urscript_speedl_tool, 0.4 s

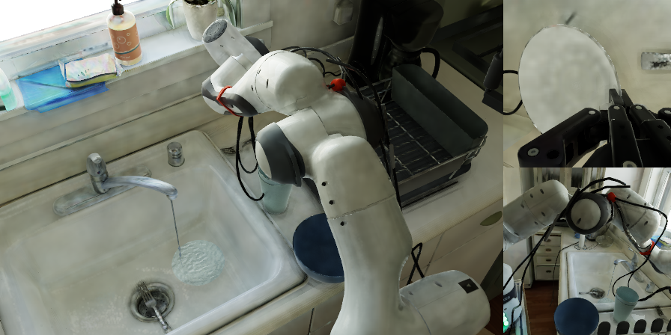R 64 1001 1128, 44 87 23, -77 50 -40, 3. Camera 1071, 0 74 67, 100 0 0

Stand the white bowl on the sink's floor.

speedl(in_tool([0.006, 0.079, -0.087, 0.00, 0.00, -0.01]), a=5)
rq_move(255)
